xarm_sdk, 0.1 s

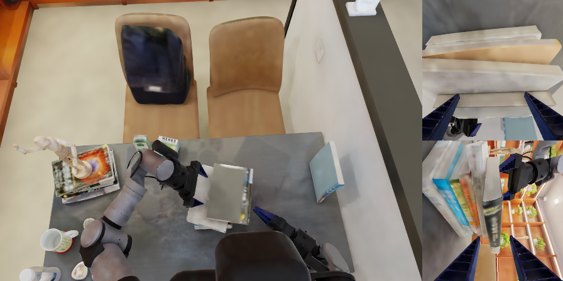R 291 -122 129, 61 79 0, 0 1 100, 48. L 380 70 136, -10 -49 -87, 98 -21 0, 103. Camera 80 57 1268, 41 -2 -91, -6 -100 0
right.set_servo_cartesian([291.4, -122.0, 128.9, 90.2, 0.4, 142.4])
right.set_gripper_position(394)
left.set_servo_cartesian([380.3, 69.5, 135.6, 179.8, 29.9, 78.0])
left.set_gripper_position(850)

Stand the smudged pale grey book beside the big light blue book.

right.set_servo_cartesian([311.7, -99.5, 127.8, 89.8, -0.1, 142.8])
right.set_gripper_position(402)
left.set_servo_cartesian([380.3, 69.6, 135.6, 179.7, 29.9, 78.0])
